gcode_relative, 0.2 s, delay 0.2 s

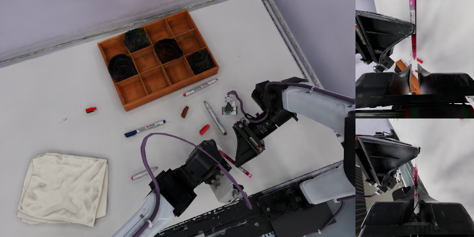R 157 -178 84, -25 84 -48, 25 -42 -87, 9. L 220 -123 86, 17 -68 -71, -36 63 -69, 15. Camera 152 4 755, 26 -9 -96, -34 -94 0

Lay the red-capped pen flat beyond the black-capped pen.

T1 G91 G1 X-0.6 Y0.9 Z0.2 A0.0 B0.0 C0.0 S0.0
T2 G91 G1 X-2.9 Y-1.4 Z0.3 A0.0 B0.0 C0.0 S0.0
